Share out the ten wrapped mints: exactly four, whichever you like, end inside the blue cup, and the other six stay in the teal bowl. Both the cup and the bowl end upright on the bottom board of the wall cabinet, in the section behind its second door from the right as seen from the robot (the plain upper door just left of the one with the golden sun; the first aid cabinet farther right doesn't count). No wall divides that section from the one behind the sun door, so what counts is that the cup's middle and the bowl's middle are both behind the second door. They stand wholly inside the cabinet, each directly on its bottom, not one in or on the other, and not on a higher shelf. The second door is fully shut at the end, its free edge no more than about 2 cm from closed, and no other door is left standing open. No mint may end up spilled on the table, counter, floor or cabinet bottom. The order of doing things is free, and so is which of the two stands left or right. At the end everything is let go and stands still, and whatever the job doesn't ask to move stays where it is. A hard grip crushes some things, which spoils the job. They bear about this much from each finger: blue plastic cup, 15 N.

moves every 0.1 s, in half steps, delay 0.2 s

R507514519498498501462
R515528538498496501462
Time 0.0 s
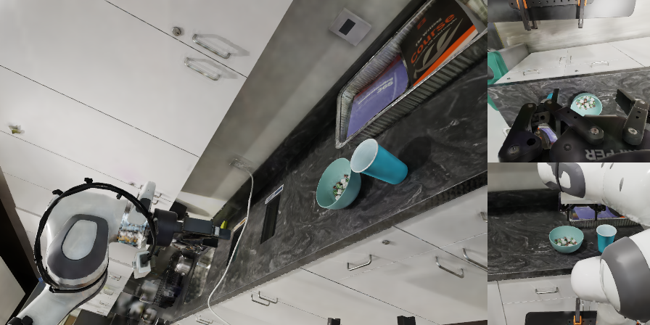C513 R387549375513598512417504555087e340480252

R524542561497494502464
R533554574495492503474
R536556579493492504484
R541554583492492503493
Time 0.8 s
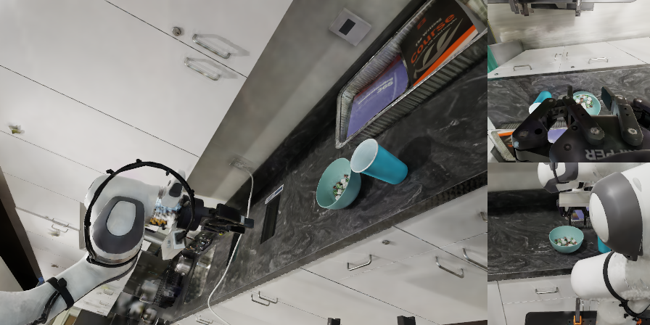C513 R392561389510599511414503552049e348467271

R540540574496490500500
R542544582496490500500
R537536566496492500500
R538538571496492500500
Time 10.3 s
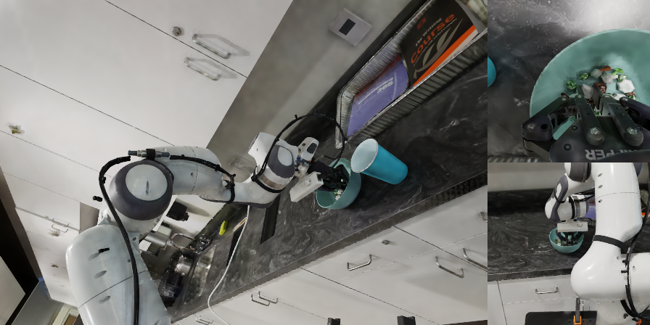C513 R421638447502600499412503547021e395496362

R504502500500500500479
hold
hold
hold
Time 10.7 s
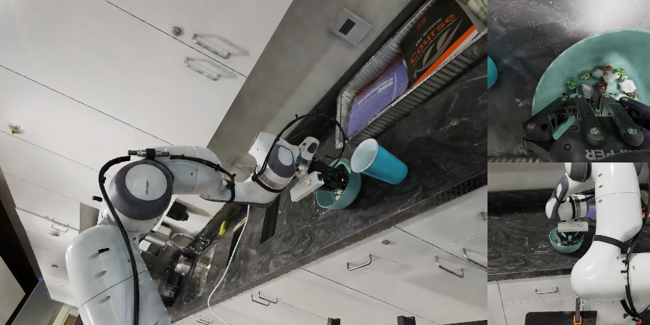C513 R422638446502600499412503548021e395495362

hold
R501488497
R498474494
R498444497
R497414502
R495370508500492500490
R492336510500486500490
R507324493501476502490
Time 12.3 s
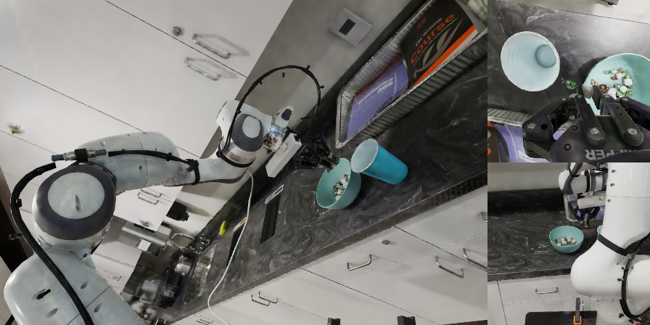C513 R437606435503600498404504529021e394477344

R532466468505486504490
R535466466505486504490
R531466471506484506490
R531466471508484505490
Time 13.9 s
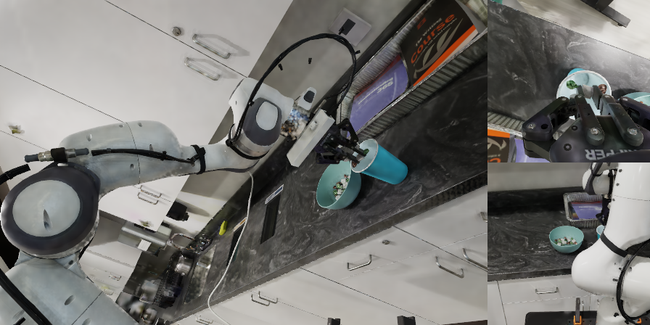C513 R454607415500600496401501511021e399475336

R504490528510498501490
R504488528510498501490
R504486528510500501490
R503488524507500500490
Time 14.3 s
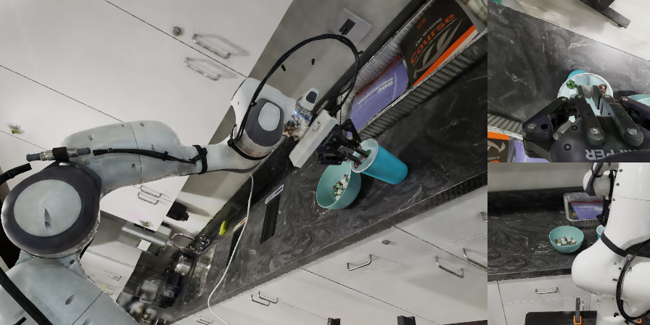C513 R454608414500600496401500511021e400475336

R502490518
R501492513
R498496508
R496498505
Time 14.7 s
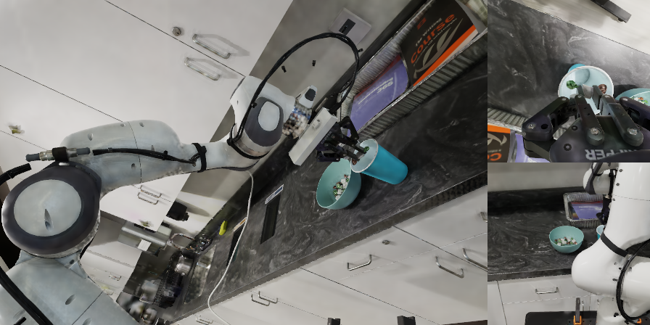C513 R455607417500600500401500511021e400475336

hold
hold
hold
hold
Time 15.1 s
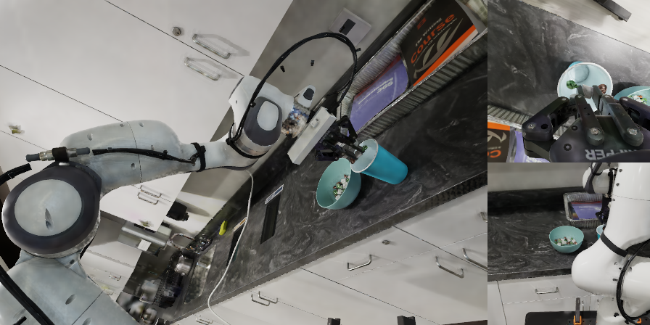C513 R455606418500600501401500510021e399475336

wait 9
R501514502
R502526503
R502538506
R505546511
R508548516
R511548517
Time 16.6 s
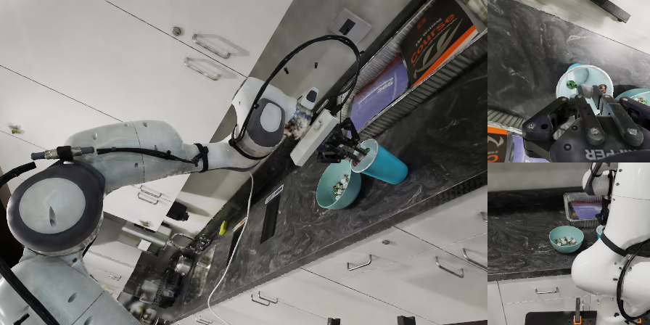C513 R454609417499600499401499510021e400476337

R511540514
R509532511
R510524508
R509518506
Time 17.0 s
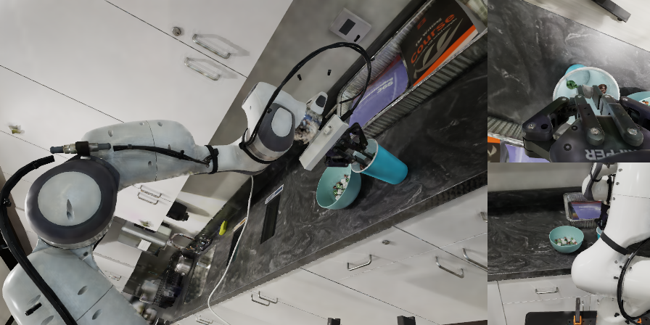C513 R454615418498600500401498511021e402479340

R509512506501500497514
R509508506500500496507
R509504506501500494507
R509504506501500494507
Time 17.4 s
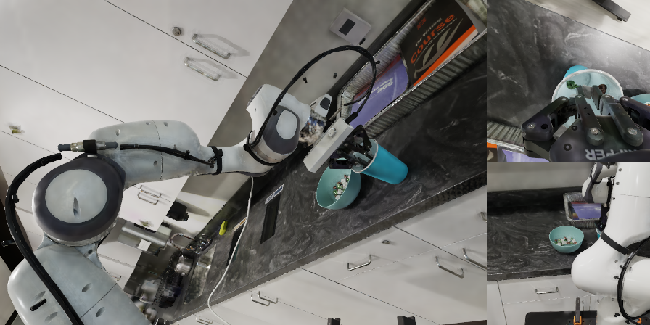C513 R454618418498600499401498511021e403480341

R509504506
R509504506
R508504505
R505504504
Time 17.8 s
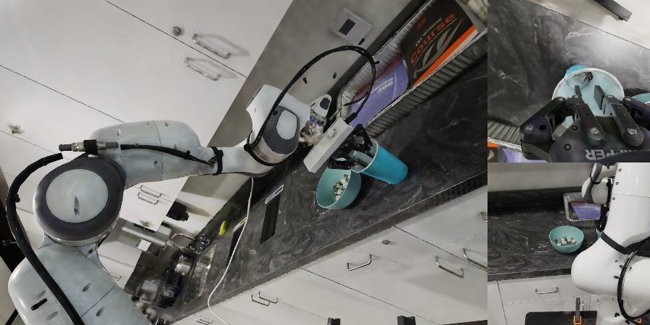C513 R454618418499600500401499511028e403480341

R504502502
hold
hold
R499486498
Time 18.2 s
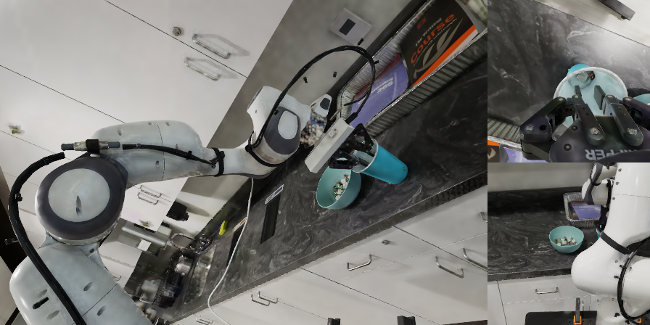C513 R455618419500600500401500511028e403480341

R497472495
R496446493
R496422493
R473398503498494504500
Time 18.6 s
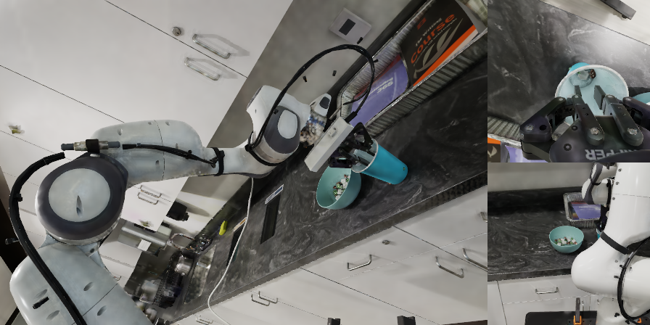C513 R455617419501600501401501511028e403480341

R453386511494488506500
R422412523494482509509
R405444529492476510509
R399476531490474511507
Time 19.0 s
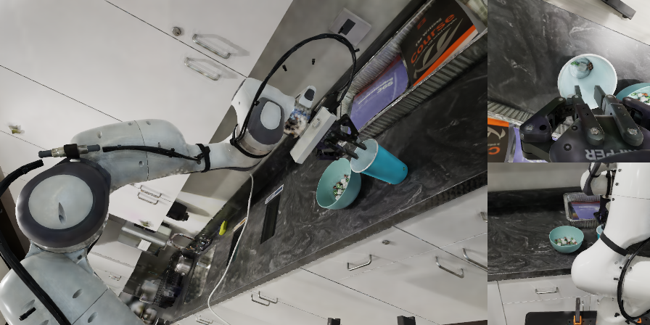C513 R454606422502600500400502509029e400476338

R399494531490472511500
R404498532490472511500
R410500533490470511500
R412502537490470511500
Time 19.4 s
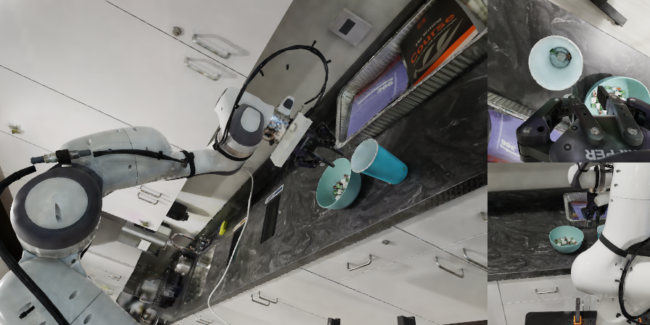C513 R440602429500600498400500498037e395475339

R413504538492470510500
R416506539491470508500
R424522534491472508500
R436534526491476508500
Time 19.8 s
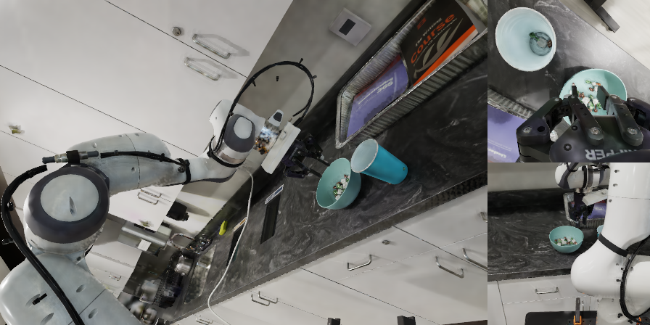C513 R427603435497600495401497486037e393476342

R451542519491480508500
R462540515493484507500
R477526508494486506500
R486522504496490505500
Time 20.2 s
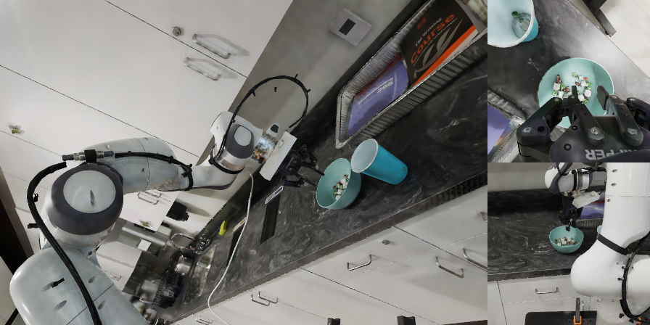C513 R417608440496600492403495477037e393479347

R491518501496492505500
R493518500498494504500
R493518500498494504500
R494518502499494503500
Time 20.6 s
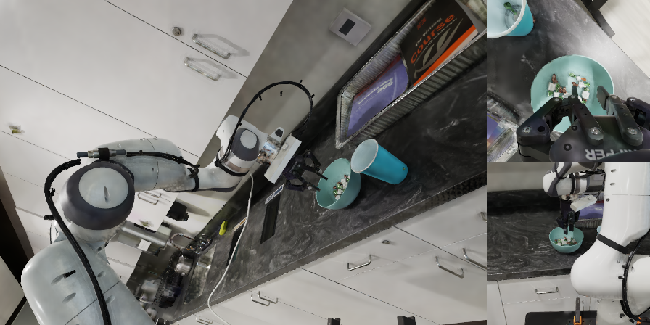C513 R416612441496599490404493475037e394482350

R495518503499494503500
R495518503500494504500
R495516503502494503500
R496510505
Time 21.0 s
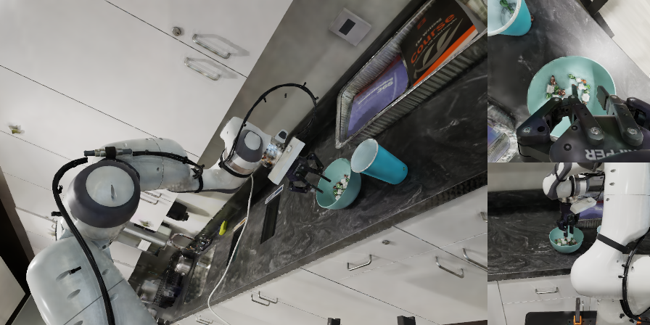C513 R415615440495599489404493474037e395483351

R497504502
hold
R498496501
R497496499
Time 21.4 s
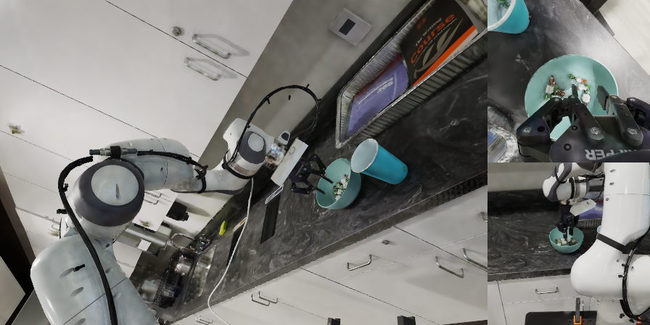C513 R415617441495599490404492474037e395484352

R497496499
R497496499
R497496499
R497496499
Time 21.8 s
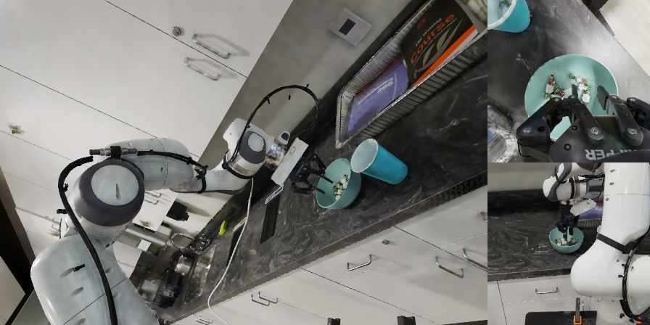C513 R415617441495599490404492472037e395484352

R497496499
R497496499
R497496499
R497498499
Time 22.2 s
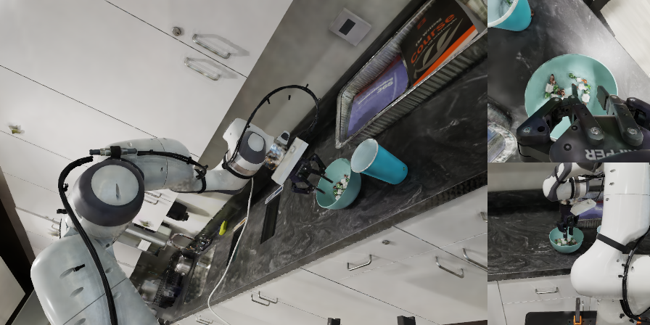C513 R415617441495599490405492471037e395484352

hold
hold
hold
R500522504499502503492
R502544511500502504492
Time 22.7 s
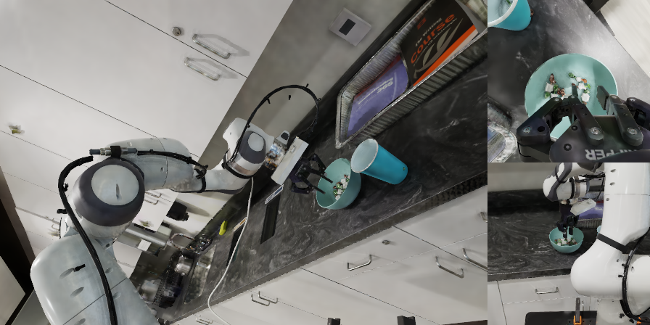C513 R415617441495599490405492471037e395484352

R502570511500500504494
R503584512
R505574511502500503500
R507568512
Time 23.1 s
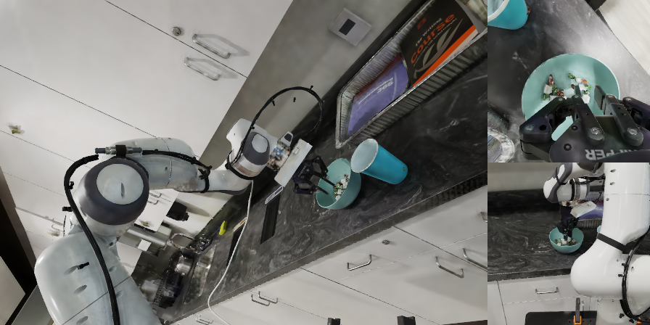C513 R414621441493599490405490472028e397486353

R509558511
R511546510
R509540506
R508538505
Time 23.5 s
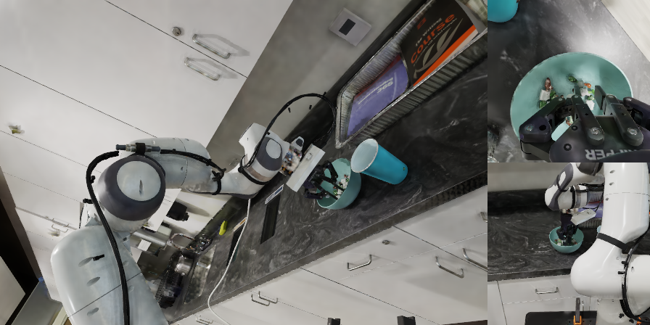C513 R414629442491599491405488472029e399491356

R509530504
R508530502
R508530502
R508526502
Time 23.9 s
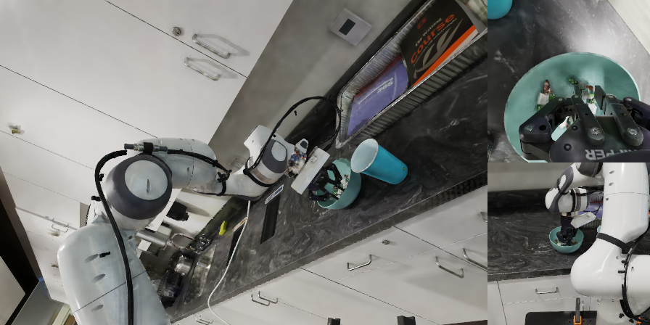C513 R414633442490599491405488473029e400493357

R507526500
R507526500
R506524498
R507524496
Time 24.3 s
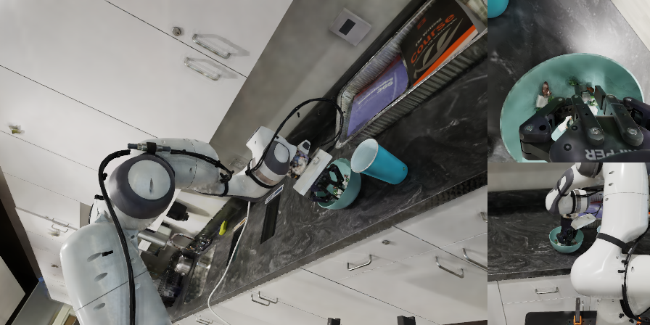C513 R413635441489599492405488473029e400494358

R507520496
R506518494498498494500
R506516494498498494500
R506514494498498494500
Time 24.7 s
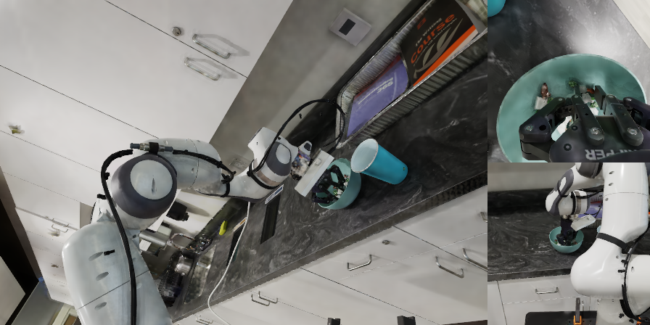C513 R413636441489599492405487473029e401494358

R506514494498498494500
R506514494498498494500
R504514495
R503510498
R502506499
hold
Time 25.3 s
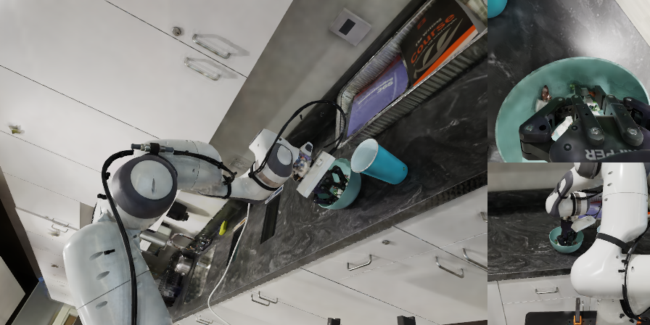C513 R414637441491599491405489472029e400495359

hold
hold
hold
hold
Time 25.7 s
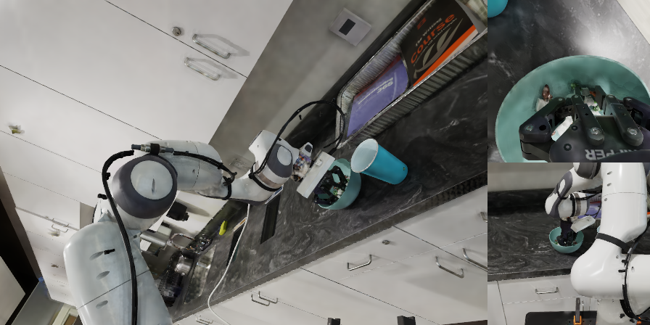C513 R414637441492599491405490471029e400495359

R502502499498500501471
R502502499498500501471
R499502498498500501473
R496502500498500501483
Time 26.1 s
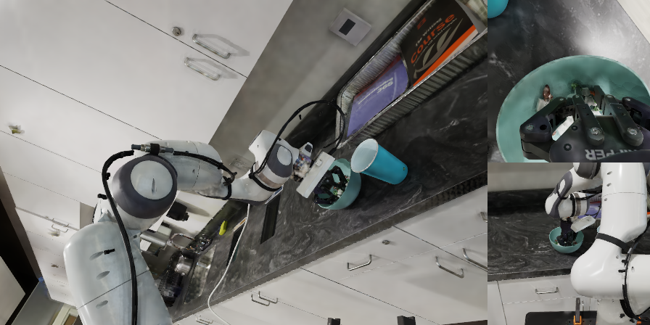C513 R414637441492599491405490472021e400495359

R496502500499498503487
R496502500499498503487
R496502500499498503487
R496502500
R496502500
R496502500
R496500500
R494486499
R494472494
R500440500
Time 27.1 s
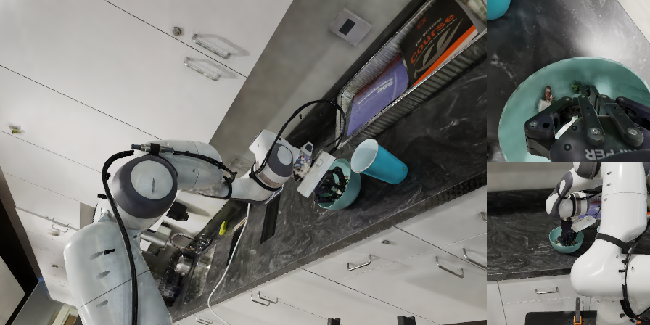C513 R414637440492599491405490472012e400495359

R509410506502502499490
R517364508503504498490
R518330505505508497490
R513356499505506497490
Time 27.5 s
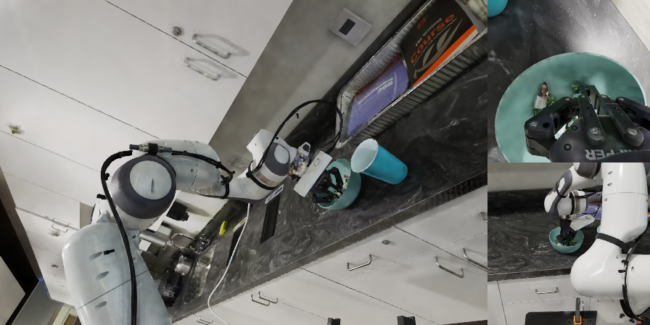C513 R413634441491599490405489471012e399493358

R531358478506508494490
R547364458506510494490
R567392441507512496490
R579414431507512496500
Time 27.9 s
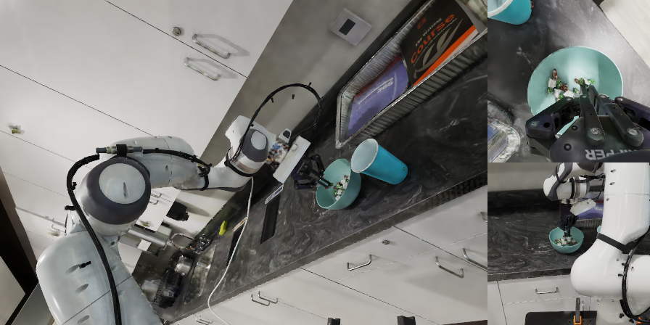C513 R416616444493599492404492473005e397485352

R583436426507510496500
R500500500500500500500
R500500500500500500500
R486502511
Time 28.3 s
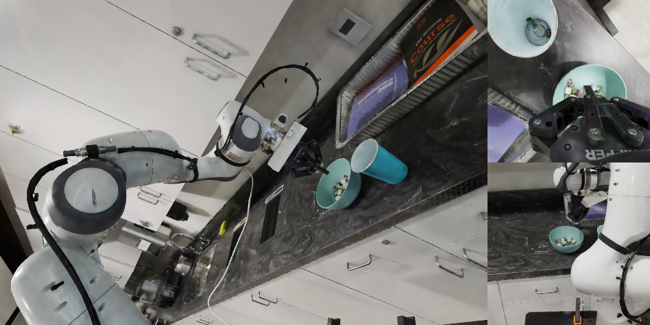C513 R428607437495600494403494477000e396480345

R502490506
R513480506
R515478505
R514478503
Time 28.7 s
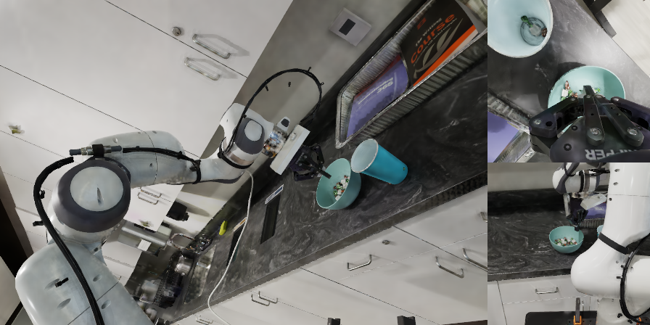C513 R425610437494600492403492475000e397481347

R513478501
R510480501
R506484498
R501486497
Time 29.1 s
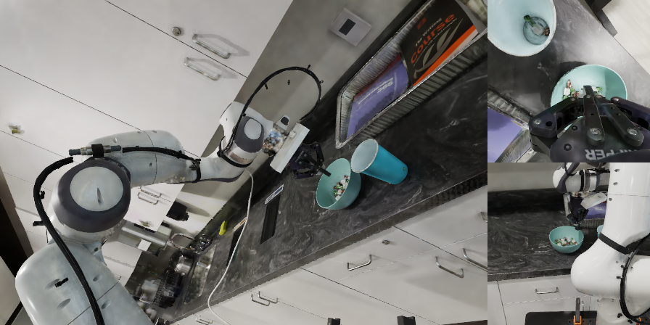C513 R426609438494600493403493476000e397480346

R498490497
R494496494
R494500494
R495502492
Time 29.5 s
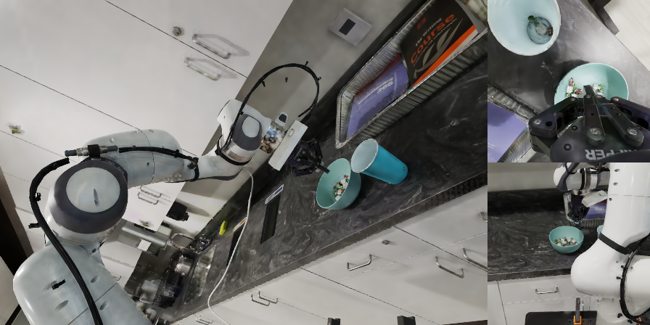C513 R427607439495600494403494477000e396480346

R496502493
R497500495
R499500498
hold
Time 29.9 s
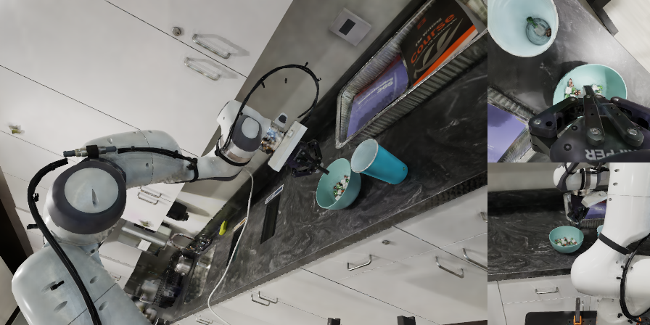C513 R427607438495600494403494477000e396480346

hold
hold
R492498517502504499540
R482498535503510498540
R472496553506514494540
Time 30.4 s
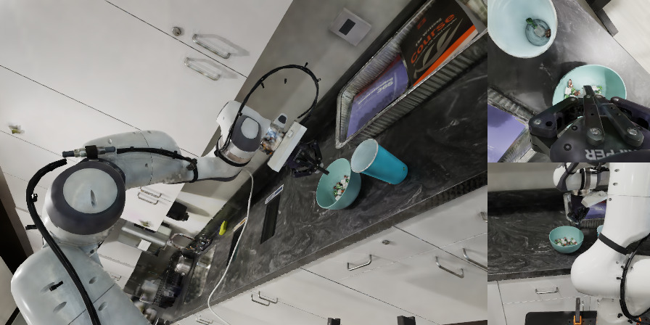C513 R426607438495600494403494477001e396479346

R470494564507516493538
R474498568507516493529
R485502562508512495521
R495506555507510496512
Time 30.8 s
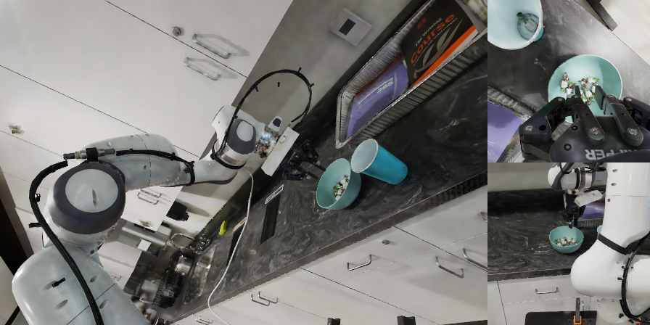C513 R421605442496600495401495484033e394479347

R500512549507508496500
R504516547507508496500
R504516544505506497500
R503516543504506495500
